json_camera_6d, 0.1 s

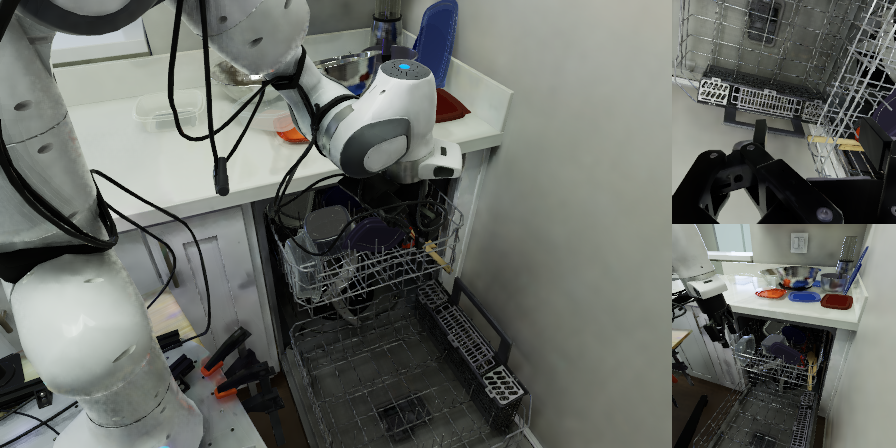R 136 18 835, 12 67 73, -61 -53 59, 72. Camera 547, -1 -77 -64
{"arm": {"position": [0.136, 0.018, 0.835], "rotation": [-0.784, 0.518, -0.343, -0.609, -0.533, 0.587], "gripper": 0.072}}

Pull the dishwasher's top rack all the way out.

{"arm": {"position": [0.139, 0.017, 0.883], "rotation": [-0.833, 0.460, -0.308, -0.550, -0.620, 0.560], "gripper": 0.072}}
